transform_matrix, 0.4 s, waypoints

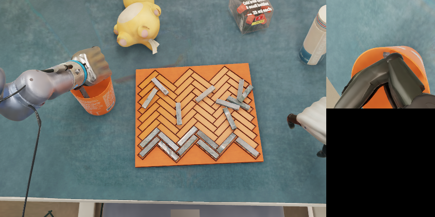R 302 -259 86, -22 27 -94, 77 64 0, 73, tips -38 85 123, -51 144 130, -52 80 88, -62 79 67, -76 79 55. L 435 273 86, -17 43 -89, 63 -64 -43, 16, tips 16 97 107, 39 118 131, 41 76 89, 54 80 72, 68 78 57. Camera -3 -3 862, 44 8 -90, 5 -100 -6
right matrix: -0.602 0.767 -0.223 0.302 0.718 0.642 0.268 -0.259 0.349 0.002 -0.937 0.086; gripper: 0.073; thumb: -0.038 0.085 0.123; index: -0.051 0.144 0.130; middle: -0.052 0.080 0.088; ring: -0.062 0.079 0.067; little: -0.076 0.079 0.055
left matrix: 0.753 0.635 -0.172 0.435 0.638 -0.641 0.427 0.273 0.161 -0.431 -0.888 0.086; gripper: 0.016; thumb: 0.016 0.097 0.107; index: 0.039 0.118 0.131; middle: 0.041 0.076 0.089; ring: 0.054 0.080 0.072; little: 0.068 0.078 0.057

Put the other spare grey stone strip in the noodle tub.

right matrix: -0.602 0.767 -0.222 0.302 0.718 0.642 0.270 -0.259 0.350 0.003 -0.937 0.086; gripper: 0.077; thumb: -0.038 0.085 0.122; index: -0.051 0.143 0.130
left matrix: 0.754 0.634 -0.173 0.435 0.638 -0.641 0.427 0.273 0.160 -0.432 -0.888 0.096; gripper: 0.022
